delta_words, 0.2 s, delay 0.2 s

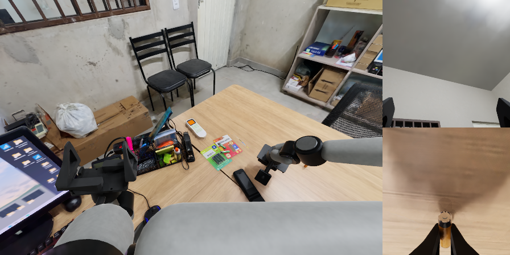R 310 573 339, 18 95 25, -76 -2 64, 9. L -180 230 175, 18 -95 26, 95 23 19, 89. Base. Camera 602, -2 72 70, 100 2 0

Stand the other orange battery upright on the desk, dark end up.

R right 2 up 19 away 1 tipnear 9 cw 13 tipleft 11 close 9 L right 0 tipaway 0
